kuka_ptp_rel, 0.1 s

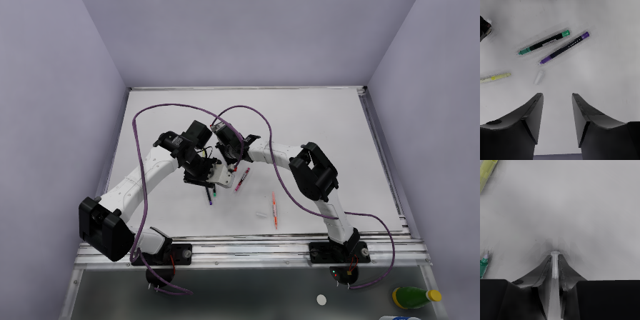R joints 48 128 95 -21 8 10, 371 82 18, 48 33 -81, 58 -82 1, 9. L joints -32 77 70 -70 14 75, 219 162 157, 4 -33 -94, -95 29 -14, 36. Camera -167 45 951, 49 -1 -87, -1 -100 0

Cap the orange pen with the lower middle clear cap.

R: PTP_REL {A1 -0.05, A2 -0.57, A3 0.60, A4 -0.94, A5 -0.13, A6 -0.09}
R: GRIP(0.0)
L: PTP_REL {A1 -2.13, A2 0.93, A3 0.94, A4 -0.40, A5 -0.59, A6 0.20}
L: GRIP(36.0)
